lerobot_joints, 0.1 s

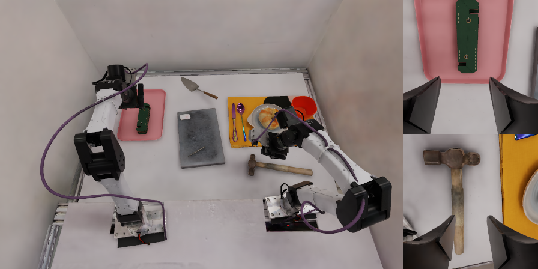R joints 12 63 46 -58 -16 -63, 198 -251 128, 20 30 -93, 96 -24 12, 43. L joints -1 109 97 -45 2 4, 463 304 176, 53 -4 -85, -8 -100 0, 66. Camera -148 63 954, 49 -4 -87, -11 -99 -2
{"right_j1.pos": 11.6, "right_j2.pos": 63.3, "right_j3.pos": 46.5, "right_j4.pos": -57.9, "right_j5.pos": -15.6, "right_j6.pos": -63.3, "right_grip.pos": 47, "left_j1.pos": -0.6, "left_j2.pos": 109.3, "left_j3.pos": 97.2, "left_j4.pos": -45.1, "left_j5.pos": 2.5, "left_j6.pos": 4.2, "left_grip.pos": 72}

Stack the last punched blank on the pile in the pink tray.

{"right_j1.pos": 11.6, "right_j2.pos": 63.3, "right_j3.pos": 46.5, "right_j4.pos": -57.9, "right_j5.pos": -15.6, "right_j6.pos": -63.3, "right_grip.pos": 47, "left_j1.pos": -0.7, "left_j2.pos": 110.1, "left_j3.pos": 97.3, "left_j4.pos": -45.4, "left_j5.pos": 2.1, "left_j6.pos": 4.3, "left_grip.pos": 71}
